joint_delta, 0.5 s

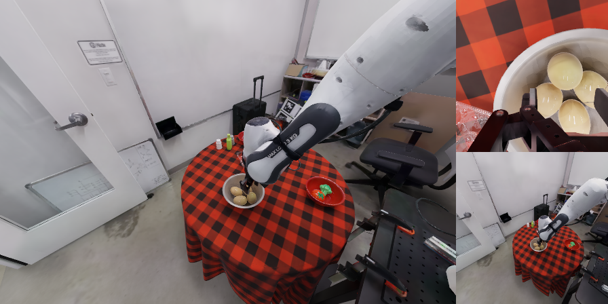R joints 17 44 -8 -109 10 153 4, 610 95 91, 1 -1 -100, 3 100 -1, 61. Camera 364 440 643, 59 -51 -63, -68 -73 -5

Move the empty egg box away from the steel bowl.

R494487459445509659536499
